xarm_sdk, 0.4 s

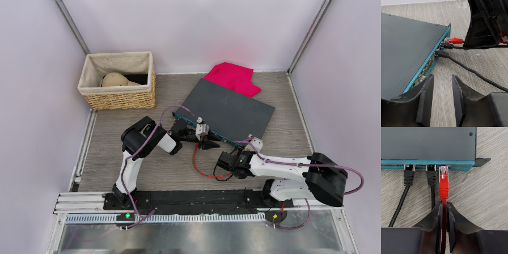R 174 -214 40, 67 -35 -65, -49 -87 -4, 4. L 244 -103 77, -14 -99 0, -99 14 0, 25. Camera -174 6 951, 50 2 -87, -1 -100 -3
right.set_servo_cartesian([173.5, -213.9, 40.0, -176.7, -49.0, -32.0])
right.set_gripper_position(40)
left.set_servo_cartesian([243.5, -103.2, 76.6, -161.0, -89.8, -117.0])
left.set_gripper_position(241)

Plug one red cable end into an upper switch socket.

right.set_servo_cartesian([175.1, -211.5, 41.7, -175.7, -48.9, -33.0])
right.set_gripper_position(0)
left.set_servo_cartesian([243.5, -103.1, 76.5, -168.1, -89.8, -109.8])
left.set_gripper_position(250)
